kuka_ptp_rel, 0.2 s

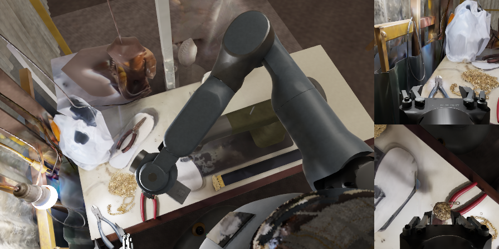R joints -147 -74 96 113 -19 4 -65, 330 37 62, 15 5 -99, -28 96 1, 35. L joints 115 -67 -29 -126 -17 -1 -10, 324 239 52, 93 -7 -37, -7 -100 0, 73. Camera 142 62 939, 30 -27 -92, -67 -74 0

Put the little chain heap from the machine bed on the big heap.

R: PTP_REL {A1 0.04, A2 -2.71, A3 0.52, A4 -4.01, A5 -1.02, A6 1.54, A7 0.52}
R: GRIP(0.0)
L: GRIP(74.0)
